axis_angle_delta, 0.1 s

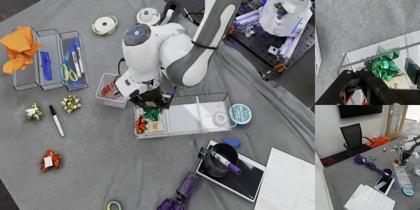R 606 -50 36, -1 13 -99, -58 80 11, 56. Camera 863 257 863, -30 -34 -89, -75 66 0

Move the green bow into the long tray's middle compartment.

position: 0.8 0.2 -1.1; rotation: 0.43 -0.84 -0.34 1.2; gripper: 1.6
